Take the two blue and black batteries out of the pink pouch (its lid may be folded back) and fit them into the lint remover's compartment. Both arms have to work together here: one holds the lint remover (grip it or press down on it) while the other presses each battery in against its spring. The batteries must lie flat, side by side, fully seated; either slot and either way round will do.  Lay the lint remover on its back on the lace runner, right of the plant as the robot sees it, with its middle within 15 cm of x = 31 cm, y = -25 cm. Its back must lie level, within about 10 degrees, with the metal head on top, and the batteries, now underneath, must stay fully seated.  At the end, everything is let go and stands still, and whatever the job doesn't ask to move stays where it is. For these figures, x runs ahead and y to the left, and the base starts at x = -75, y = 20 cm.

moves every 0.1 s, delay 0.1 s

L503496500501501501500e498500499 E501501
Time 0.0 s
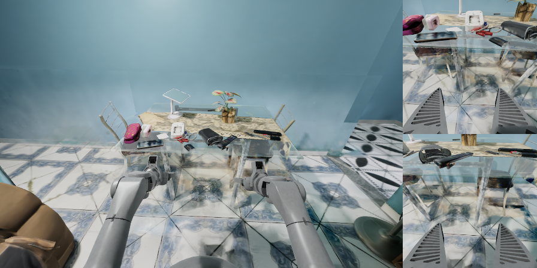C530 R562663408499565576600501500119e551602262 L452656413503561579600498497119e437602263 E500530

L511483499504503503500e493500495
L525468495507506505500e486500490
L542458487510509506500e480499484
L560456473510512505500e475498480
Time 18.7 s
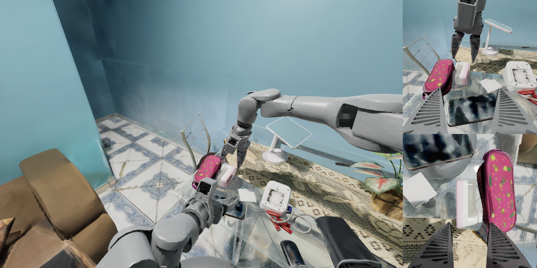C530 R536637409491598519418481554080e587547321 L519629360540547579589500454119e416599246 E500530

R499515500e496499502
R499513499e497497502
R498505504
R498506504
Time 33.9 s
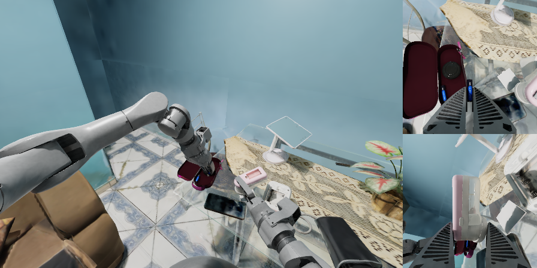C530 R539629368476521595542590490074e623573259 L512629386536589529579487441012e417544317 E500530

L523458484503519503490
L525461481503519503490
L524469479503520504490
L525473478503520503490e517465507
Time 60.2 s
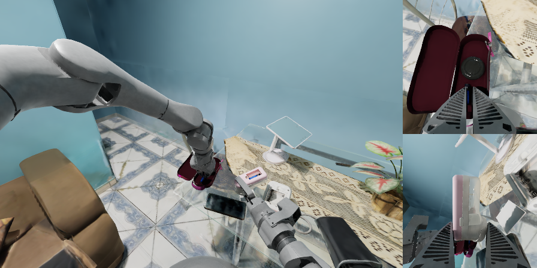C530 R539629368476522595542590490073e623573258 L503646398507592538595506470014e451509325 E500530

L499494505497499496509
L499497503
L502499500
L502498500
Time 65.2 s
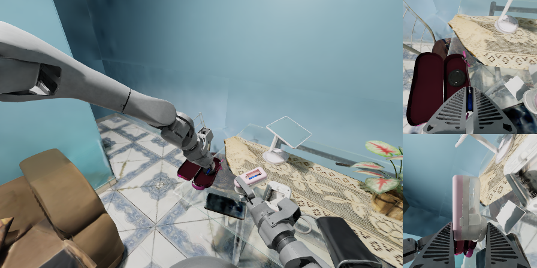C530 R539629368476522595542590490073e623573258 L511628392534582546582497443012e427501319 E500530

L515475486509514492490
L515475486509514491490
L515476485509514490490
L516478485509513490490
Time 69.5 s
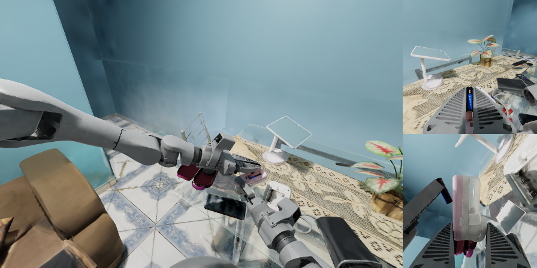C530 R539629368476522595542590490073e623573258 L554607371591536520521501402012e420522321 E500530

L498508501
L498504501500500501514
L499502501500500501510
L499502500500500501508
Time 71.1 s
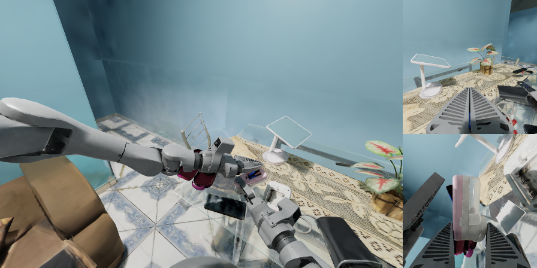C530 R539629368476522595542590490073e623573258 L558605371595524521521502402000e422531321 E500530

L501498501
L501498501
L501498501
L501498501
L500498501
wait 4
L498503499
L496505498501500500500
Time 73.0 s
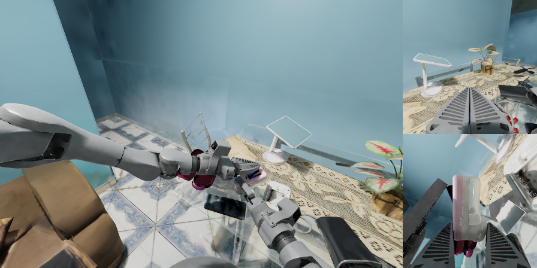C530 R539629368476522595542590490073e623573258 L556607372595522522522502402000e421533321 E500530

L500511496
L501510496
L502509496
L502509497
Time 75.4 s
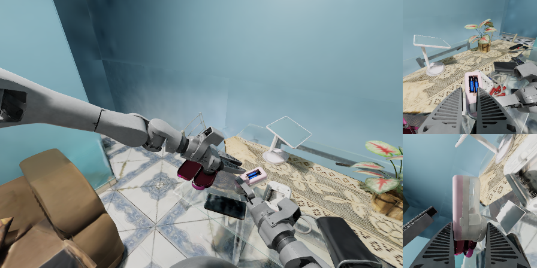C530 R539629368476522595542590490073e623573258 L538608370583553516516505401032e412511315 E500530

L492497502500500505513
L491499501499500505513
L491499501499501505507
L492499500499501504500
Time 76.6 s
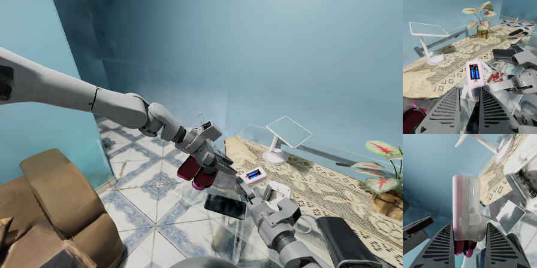C530 R539629368476522595542590490073e622574259 L530608369575565514513506401043e413501313 E500530

hold
R512491499501506494490
R525482498501512489490
R532474500502515488490
R537477496501517487490e488521481
R541479492500519485490e482529455
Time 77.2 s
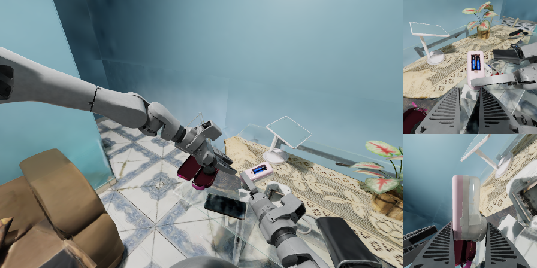C530 R546622369490521597551585487073e620577258 L530608370575565514513506401043e413501313 E500530

R543482488499520483490e468540420
R547494478495519482490e455540397
R554497473493520480490e445534392
R553504474492517483490e452522410
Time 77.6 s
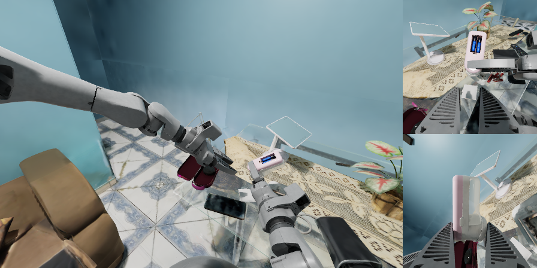C530 R554610371508516598559579482073e612587242 L530608370575565514513505401043e413501313 E500530

R558512469489515483490e462507420
R549517466487510485490e474495436
R529513473489505489490
R524508477491502490490
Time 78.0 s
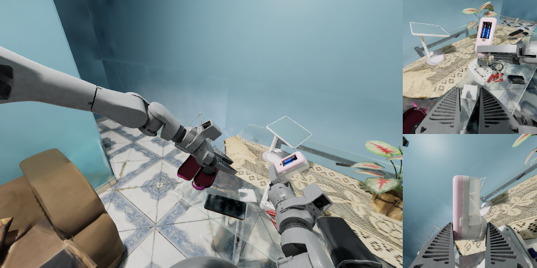C530 R573609363528521594570563465073e600590217 L530608370575565514513505401043e413501313 E500530

R528505478491501490490
R527506478490500491490e502481471
R526509477489500491490e501480472
R527510475489500490490
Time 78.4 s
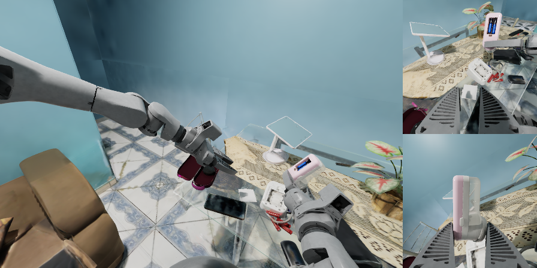C530 R585609356533527590577548457073e601584207 L530608370575565514513505401043e413501313 E500530

R525509477489500491490
R525508478489500491490e499480477
R528507477489500491490e495481475
R526509477490500492490
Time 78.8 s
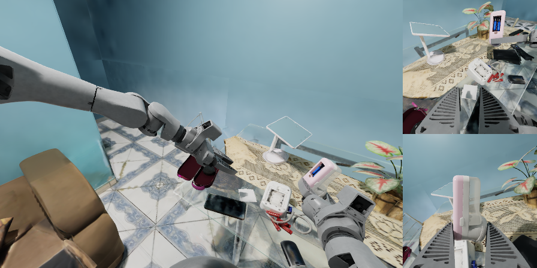C530 R597610349538533586582531452073e603577199 L530608370575565514513505401043e413501313 E500530

R525509476490500491490
R527507477489500490490e491484479
R526507478490500491490e483490478
R528508477490501492490
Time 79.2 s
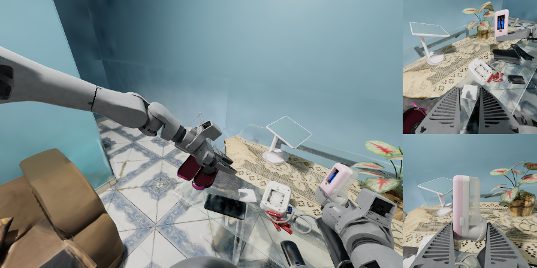C530 R608612341543538582585513449073e603569192 L530608370575565514513505401043e413501313 E500530

R530506476489501491490
R527505478490500491490e486492485
R526506478490500491490e479497484
R532505477490502490490
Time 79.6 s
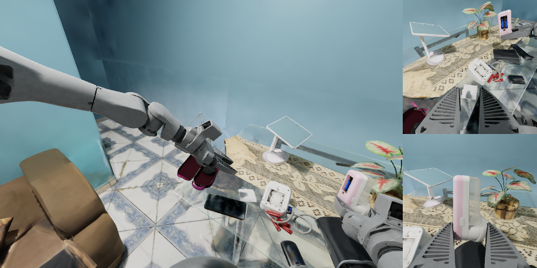C530 R620613334549542576585495448073e599565186 L530608370575565514513505401043e413501313 E500530

R529503479491501490490
R528503479491500491490e488496491
R530504478490500490490e484499490
R530503478490501491490
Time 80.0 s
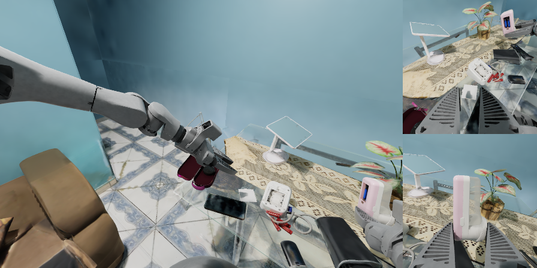C530 R631614326555544571583477449072e596563183 L530608370575565514513505401043e413501313 E500530

R529502480491501491490
R529504479490501490490e493498495
R529504479490500490490e490502496
R531503479491501491490
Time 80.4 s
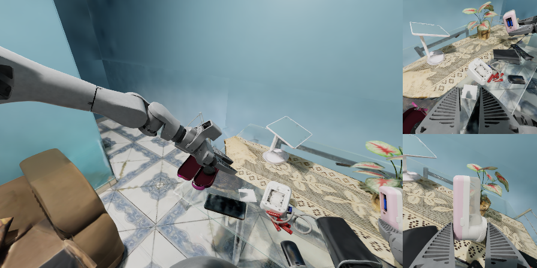C530 R643615318562545564578460452072e594561181 L530608370575565514513505401043e413501313 E500530

R532502479491501490490
R530503479490501490490
R529503480490500490490e497499498
R532502479490500489490e494500497
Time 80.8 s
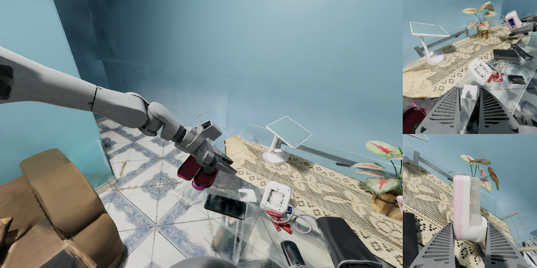C530 R655615311568543559572444458072e594559180 L530608370575565514513505401043e413501313 E500530

R531503478491501491490
R531502480491501491490
R532502479490501490490
R530502481490500490490e502498500
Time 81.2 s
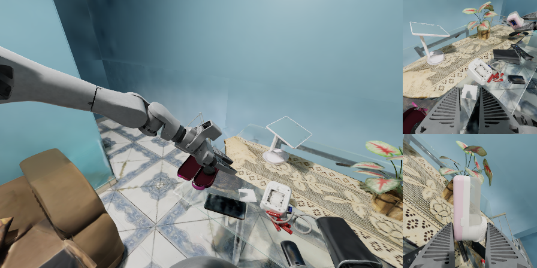C530 R667616304574541553563431465072e594558179 L530608370575565514513505401043e413501313 E500530

R532502483490500490490e503500502
R535504484490501490490
R534503489491500490490
R535504495491499491490
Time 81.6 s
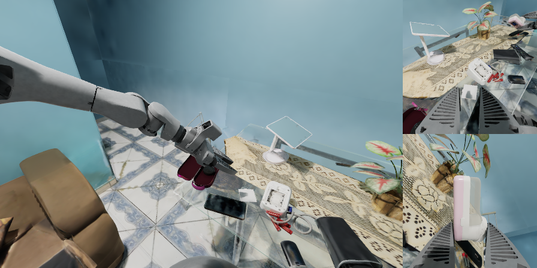C530 R680618297580537548552419475072e597557180 L530608370575565514513505401043e413501313 E500530

R537505498491498491490
R538506500490498491490
R536507506491498492490e519506517
R536507511491498493490e519508520
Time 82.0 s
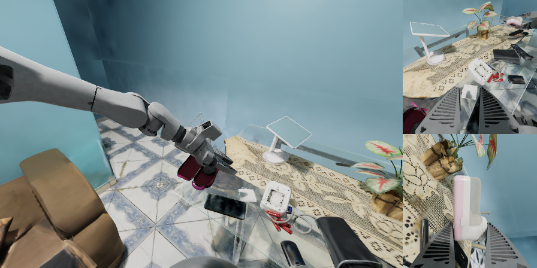C530 R694620296583533545543410487072e604557185 L530608370575565514513505401043e413501313 E500530

R535508513492498494490
R522506509495498496490
R520506512495498497490
R525509517494497497490
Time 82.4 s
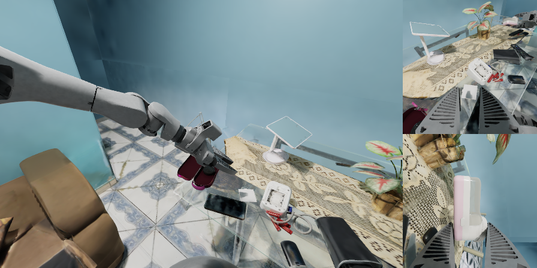C530 R706623300584531544536407497072e611559192 L530608370575565514513505401043e413501313 E500530

R531509520493497496490
R519506515495498497490
R519505516496498497490
R525509518494497496490
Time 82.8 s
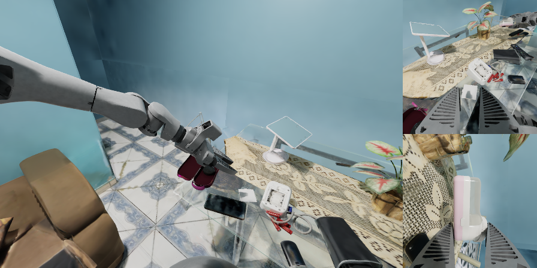C530 R715627305584531543533406505072e617560200 L530608370575565514513505401043e413501313 E500530

R531509522493497496490
R519504517496498497490
R519504517497498497490
R522510517495497497490
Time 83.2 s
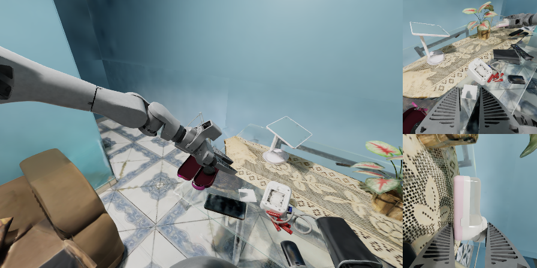C530 R724631311585531543528405513072e621561209 L530608370575565514513505401043e413501313 E500530

R525508518495497496490
R515502515498498497490e503508516
R509505511e500510512
R507511507500500500490
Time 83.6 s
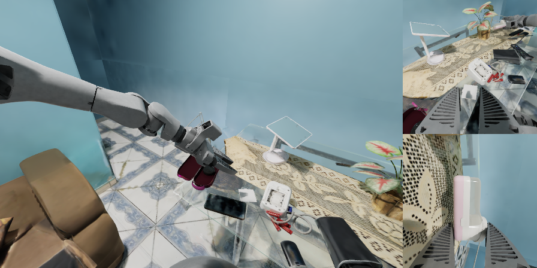C530 R731635315584531544525405519072e624563216 L530608370575565514513505401043e413501313 E500530

R507510505
R505505506
R503507504
R502507502
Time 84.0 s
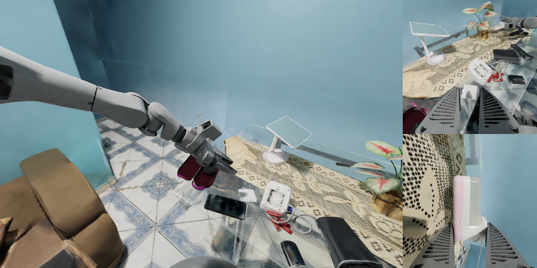C530 R733639317584531544524405520072e623566220 L530608370575565514513505401043e413501313 E500530

R502505502
R501504502
R501504502
R502503502
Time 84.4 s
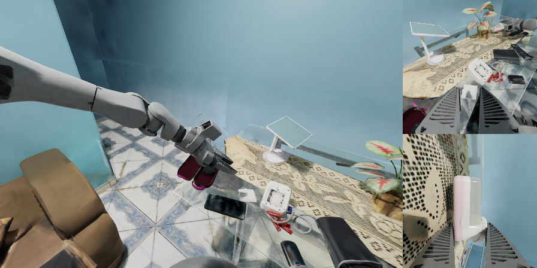C530 R734641317584531544525405520072e623567221 L530608370575565514513505401043e413501313 E500530

R502503502
R501502502
hold
hold
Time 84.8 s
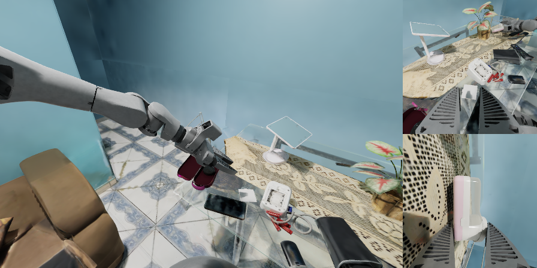C530 R734643317585531543525405519072e623569222 L530608370575565514513505401043e413501313 E500530

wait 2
R500499500
R500498500
R499498500499499499514
R499497500499500499508
R495497498500500500507
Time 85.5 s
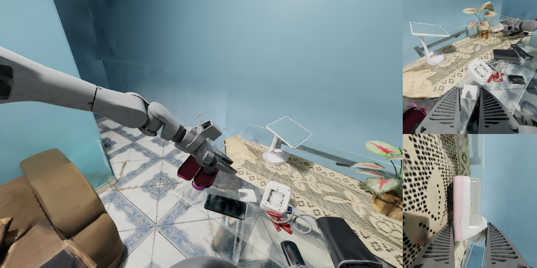C530 R734642317585531544524405520075e623568222 L530608370575565514513505401043e413501313 E500530

R491500495
R490502490
R490502489
R490501490
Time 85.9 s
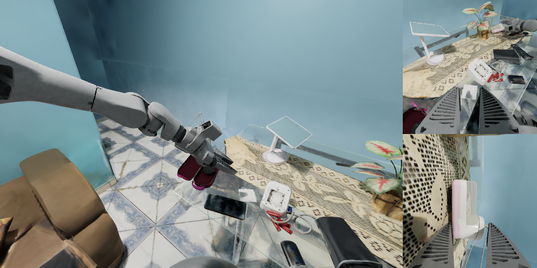C530 R731642317584530545524405520078e622568219 L530608370575565514513505401043e413501313 E500530

R490501490
R490501490
R490501490
R489500490
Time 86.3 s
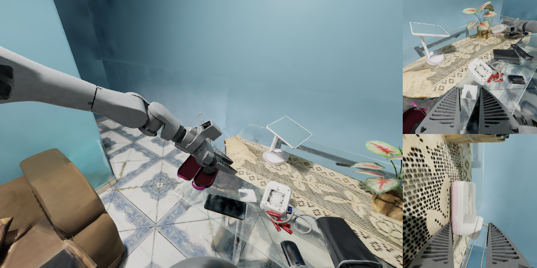C530 R726642315584530545524405520078e622567216 L530608370575565514513505401043e413501313 E500530

R488500489
R481495485
R476490482
R475477481
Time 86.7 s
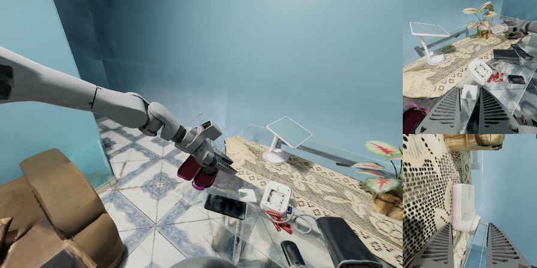C530 R720639312584530545524405519078e620565211 L530608370575565514513505401043e413501313 E500530

R477465481
R477460480
R477462478
R486480484e493487482
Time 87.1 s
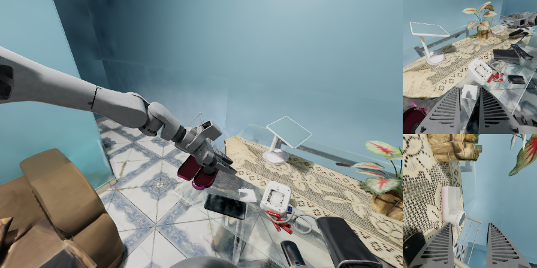C530 R711623308584529545523404518078e619557202 L530608370575565514513505401043e413501313 E500530

R494498489e495497492
R500502494
R500501498
R500501498
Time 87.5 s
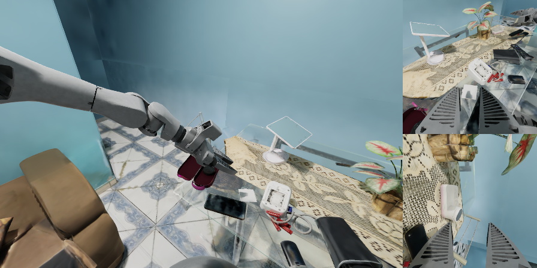C530 R709620305584530544524405519078e618554198 L530608370575565514513505401044e413501313 E500530

R500501498
R500501498
hold
hold
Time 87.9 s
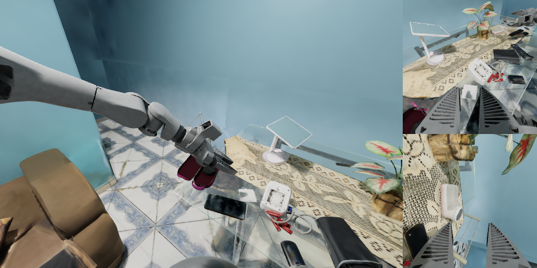C530 R709620304584531544524405520078e618554198 L530608370575565514513505401044e413501313 E500530

hold
hold
hold
hold
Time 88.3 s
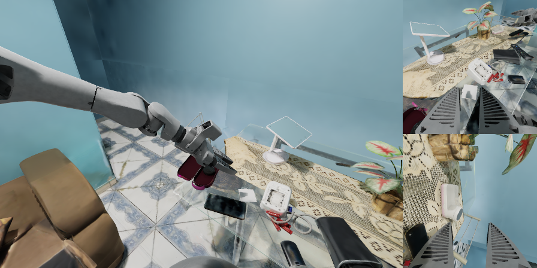C530 R709620304584531544524405520078e618554198 L530608370575565514513505401044e413501313 E500530

hold
hold
hold
hold
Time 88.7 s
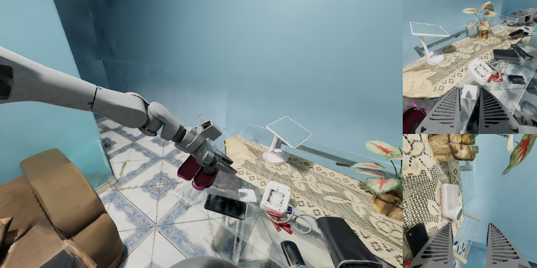C530 R709620304584531544524405520078e618554198 L530608370575565514513505401044e413501313 E500530

done
